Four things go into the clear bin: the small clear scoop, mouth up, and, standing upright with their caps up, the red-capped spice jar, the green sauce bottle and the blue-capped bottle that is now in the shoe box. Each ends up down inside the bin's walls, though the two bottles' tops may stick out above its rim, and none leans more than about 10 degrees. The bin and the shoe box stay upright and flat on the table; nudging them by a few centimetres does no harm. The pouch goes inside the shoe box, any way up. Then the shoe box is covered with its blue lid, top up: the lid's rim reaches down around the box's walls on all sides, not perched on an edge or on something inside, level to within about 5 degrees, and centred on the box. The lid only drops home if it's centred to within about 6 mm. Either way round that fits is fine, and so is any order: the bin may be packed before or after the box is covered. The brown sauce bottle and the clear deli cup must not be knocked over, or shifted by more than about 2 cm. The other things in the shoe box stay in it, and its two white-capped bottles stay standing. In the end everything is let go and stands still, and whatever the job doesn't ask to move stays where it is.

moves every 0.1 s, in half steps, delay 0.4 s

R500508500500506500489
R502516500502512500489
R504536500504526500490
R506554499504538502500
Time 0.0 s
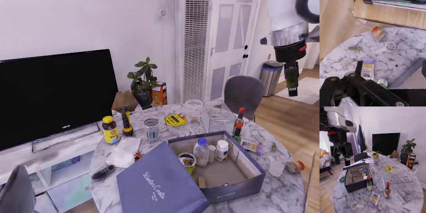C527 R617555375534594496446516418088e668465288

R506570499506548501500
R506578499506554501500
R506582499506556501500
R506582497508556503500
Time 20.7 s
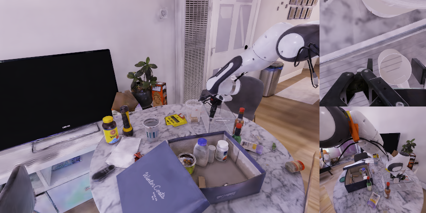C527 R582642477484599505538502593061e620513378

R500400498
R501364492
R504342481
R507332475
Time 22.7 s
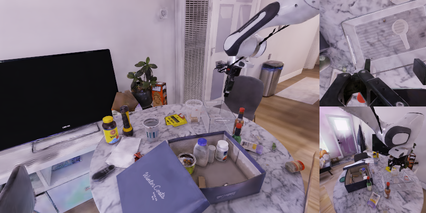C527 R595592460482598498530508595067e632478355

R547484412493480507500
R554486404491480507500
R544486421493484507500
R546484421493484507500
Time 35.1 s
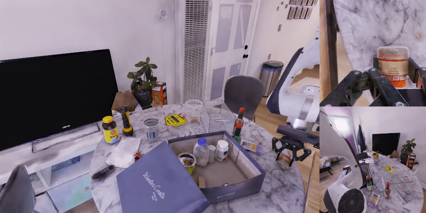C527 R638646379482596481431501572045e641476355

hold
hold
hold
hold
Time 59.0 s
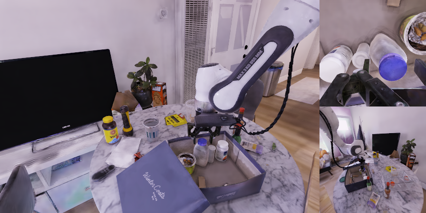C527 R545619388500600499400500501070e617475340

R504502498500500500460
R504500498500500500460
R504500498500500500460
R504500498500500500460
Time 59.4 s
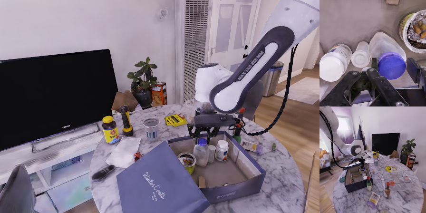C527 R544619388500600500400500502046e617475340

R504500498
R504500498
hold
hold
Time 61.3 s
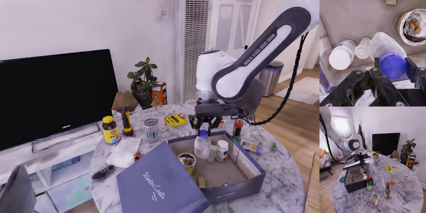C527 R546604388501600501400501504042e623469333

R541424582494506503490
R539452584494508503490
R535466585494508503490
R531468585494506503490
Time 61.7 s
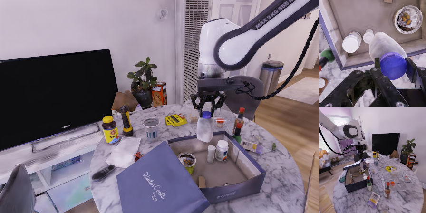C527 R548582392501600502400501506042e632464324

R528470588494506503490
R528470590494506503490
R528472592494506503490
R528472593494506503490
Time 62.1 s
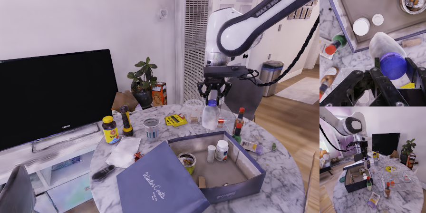C527 R556577402502600503401501513042e635464324

R528472593494506503490
R528472595494506505490
R528472595494506505490
R528472595494508505490
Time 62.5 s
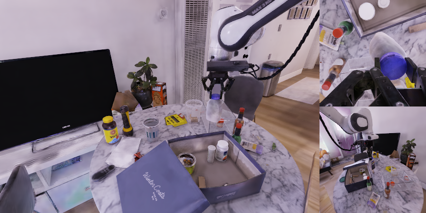C527 R565574416502600503402501520042e635465328

R526474596494508505490
R526474596494506505490
R526488596494506505490
R524500592494506505490
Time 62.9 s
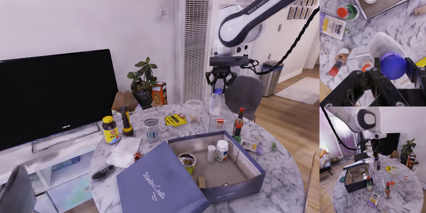C527 R572573428502600503404501526042e634466332

R519508584494504505490
R507520564492500505490
R497524547494498505490
R490524533494496505490
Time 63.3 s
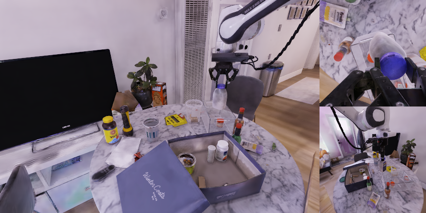C527 R580572441502600503406501533042e633468338

R485520528496496504490
R485514528499496506490
R485506528499496508490
R487504526501496508490
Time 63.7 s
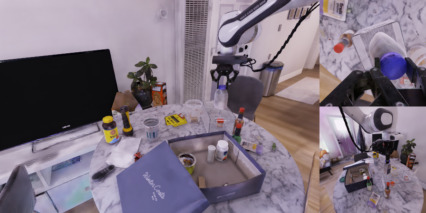C527 R584577448503600501407502536042e632471344

R484502524501496508490
R484504522501494506490
R486506520499494506490
R486502520499494506490
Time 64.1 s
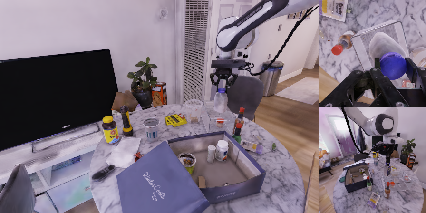C527 R584581449503600500407503537042e631473347

R486496520501494508490
R484490520501494508490
R486488520501496508490
R486488518501496508490
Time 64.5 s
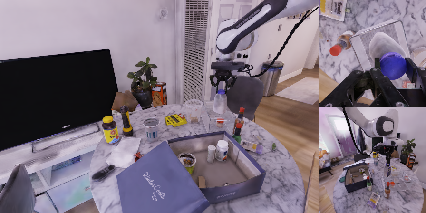C527 R584584449503600500407503537042e630474348

R486488518501496506490
R490488515501496506490
R491492513
R493496507
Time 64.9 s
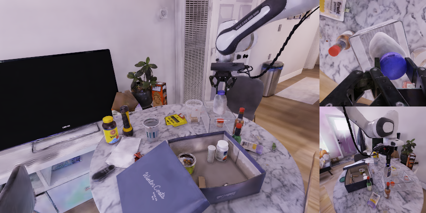C527 R584585449503600500407503537042e630474349

R496500502
R496502498
R498502496
R500500496
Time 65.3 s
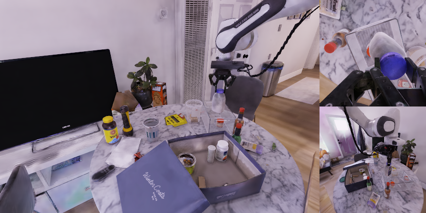C527 R583583451500600501406500535042e630474349

R502498496
R504498498
R504498498
R502498496
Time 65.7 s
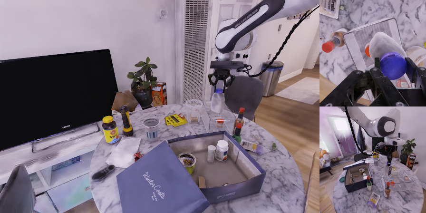C527 R582583452500600501406499535042e630475350

R502498496
R502498496
R502498496
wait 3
R502510498
R502522500
R502540500
R502560500
R500572502
R498578504
R497578506
R497576506
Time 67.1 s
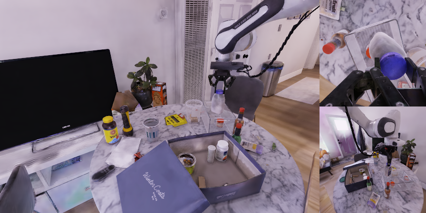C527 R583585451500600499406500535042e630475350

R497574506
R496572504
R496572504
R496570504
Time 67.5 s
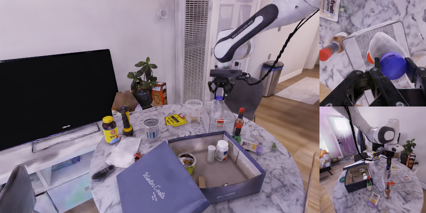C527 R583595451501600498406501535042e628478353

R496554504
R496548504
R496542504
R496538502
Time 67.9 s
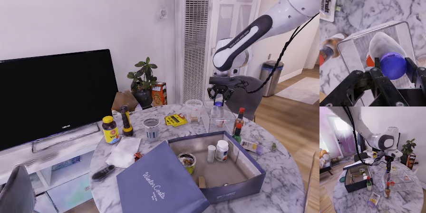C527 R583604451501600498406501535042e627481357

R496530502
R496528502
R496528502
R496530502
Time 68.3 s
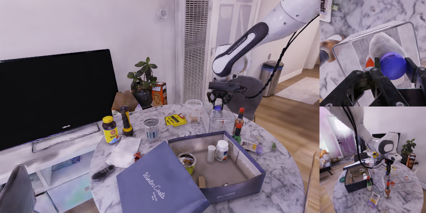C527 R583610451501600498406501535042e626483359

R496528502
R496528502
R496528502
R496522502
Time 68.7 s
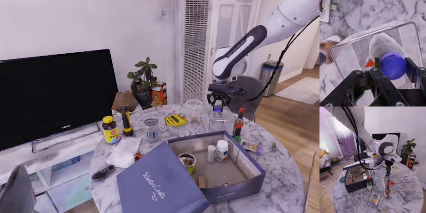C527 R583613451501600498406501535042e625485360

R496518502
R496514502
R496512502
R496512502
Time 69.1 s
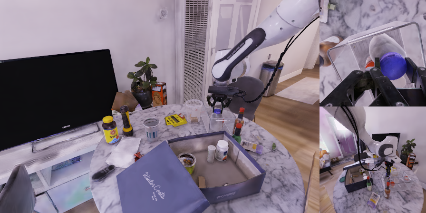C527 R583615451501600498406501535042e625486361

R498510500
R498508498502498500519
R500504498500498500519
R498500498500498500519
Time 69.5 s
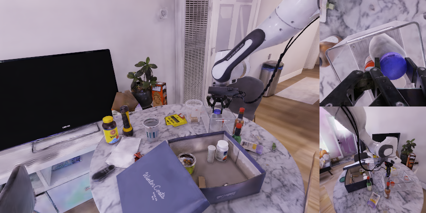C527 R583616452500600499406501535042e625486361

R500498498500498500513
hold
hold
hold
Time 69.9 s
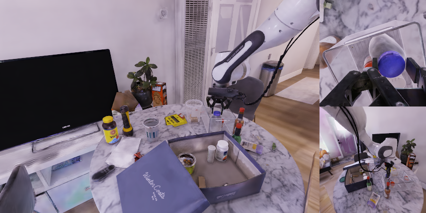C527 R582618452500600500406500535052e624486362

hold
hold
hold
hold
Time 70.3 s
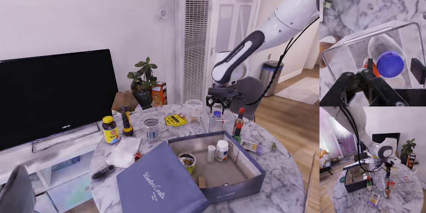C527 R582617452500600500406500535061e624486362

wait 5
R502488498
R502476498
R503446490
R504420481
R510408445
R517408412498496498500
R523422393
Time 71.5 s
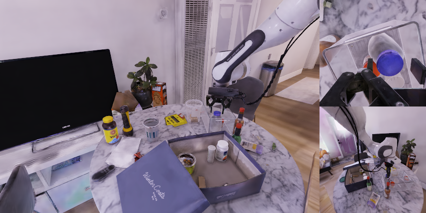C527 R582616452500600501406499535061e625485361

R526434389
R527444396498498498500
R526448403
R524448405500498498500
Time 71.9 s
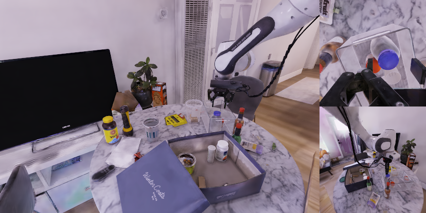C527 R583604446499600501406499533061e628478353

R520448409
R518446409500498498500
R518444409
R519444413502500498500
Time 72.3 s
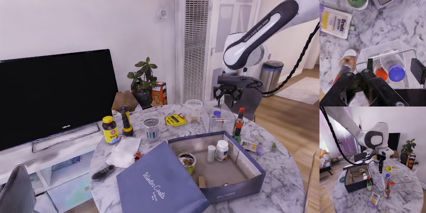C527 R586596432499600500405500531061e633470341

R518454409502500498500
R518464409
R517474418502502498500
R512498440
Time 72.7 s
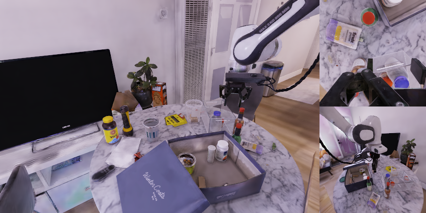C527 R588589419499600499404500529061e638464329

R506514463
R502524482
R495528494504506500500
R492524503504506500500
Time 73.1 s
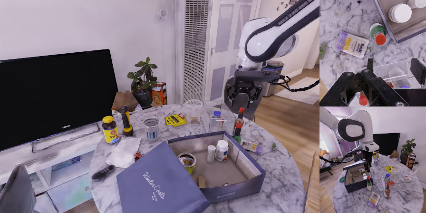C527 R591585407500600499403500526061e644462318

R489520505504506502500
R485518512504506502500
R485518514504504500500
R484520516
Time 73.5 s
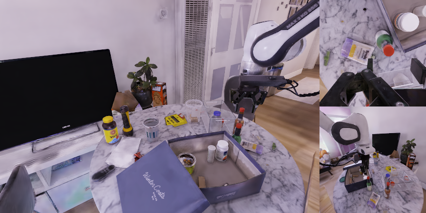C527 R593589401500600498403501526061e645461315

R484522516
R484516518
R484512518
R484506520504504500500
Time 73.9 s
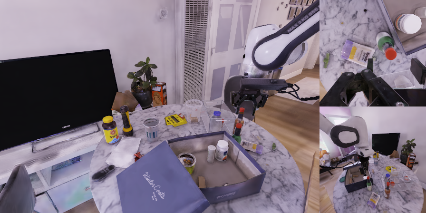C527 R593591400500600499403500526061e645461315

R486504520504504500500
R486502518504504500500
R486504518504504500500
R488504515
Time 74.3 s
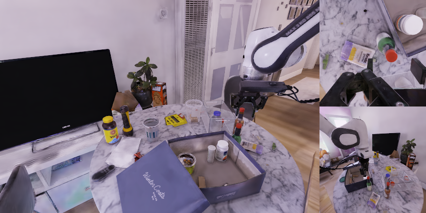C527 R593593400500600498403500526061e645461316

R492502515
R496500515
R501498512
R505498508
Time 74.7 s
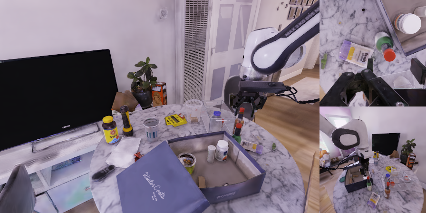C527 R592593401500600499404500526061e644461317

R506498503
R504498500
hold
R502498496
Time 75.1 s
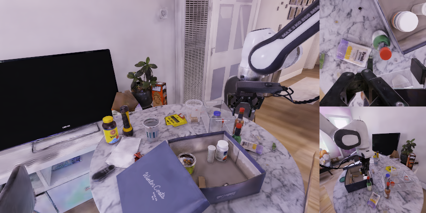C527 R591593402500600500404500528061e643462318

R502498496
R502498496
R502498496
R502498498
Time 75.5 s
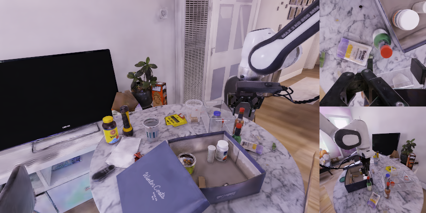C527 R591593403500600500404500527061e643462319

R502498498
R502498498
R502498498
R502512496
R502524496
R502550496
R500566498
R498564502
R496564504
R497556506
R497550506
R496536504
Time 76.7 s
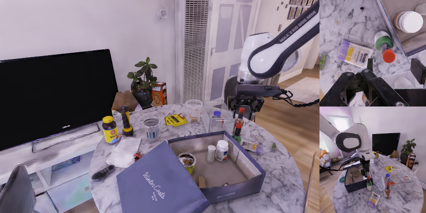C527 R592598402501600499404501527061e642462321

R498532504
R498528504
R498528504
R498528504
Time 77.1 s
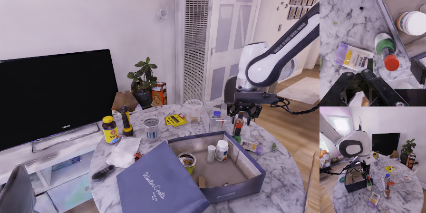C527 R592605402501600499404501527061e639464326

R498528504
R498528504
R498524504
R498518504
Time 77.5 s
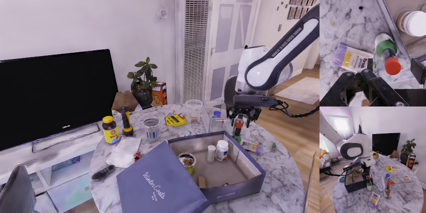C527 R591608402501600499404501527061e637464328

R498514504
R498510504
R498510504
R498510504504502502460
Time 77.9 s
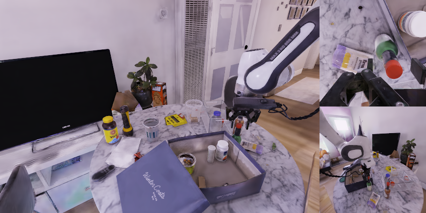C527 R591610402501600499404501527061e636465330

R500510502502502502460
R502506500500500502460
R502504500500500500460
R500500500500500500461
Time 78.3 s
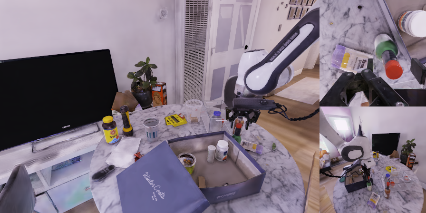C527 R591611402501600499404501527059e636465331

R498498500500500500470
R500498498500500500474
R500498498500500500475
R500498498500500500475
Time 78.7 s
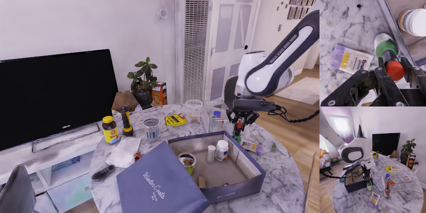C527 R591612402500600500404500528028e636465331

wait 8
R500486500
R500474500
R500438500
R500402500
R502364500
R500338500
R501328508
R500328516
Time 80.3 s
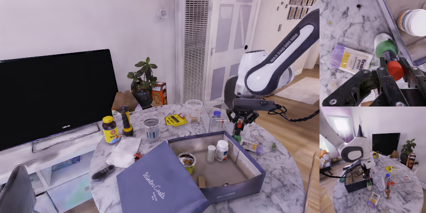C527 R591610402501600500404501528026e637465329

R501346546
R500362574
R500402595
R499436605496496502490
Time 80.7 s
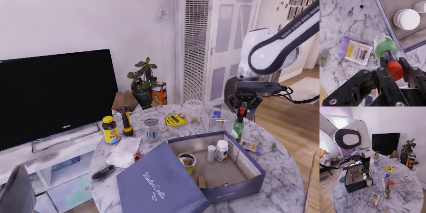C527 R591590403501600501404501528026e643462318

R500462609494494501490
R498480613492494501490
R496488615492494499490
R495488619494494499490
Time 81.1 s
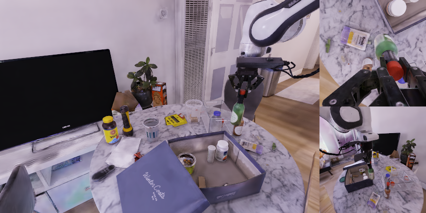C527 R592571411500600503405499530026e646461313

R495488619494494499490
R495488619494494499490
R497486619494494499490
R497486619494494499490
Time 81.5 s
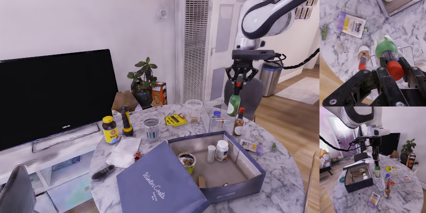C527 R592568425500600503405499530026e643462321

R497486619494494501490
R497488619496494500490
R495488619496494500490
R495490619494494501490
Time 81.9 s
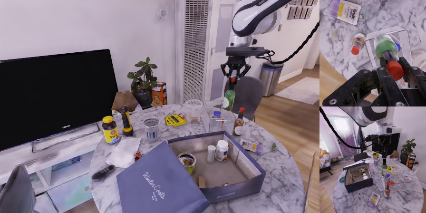C527 R592566440500600502405499530026e639465333

R493490617494494501490
R493490619494494501490
R493490619494492501490
R491490618494492503490
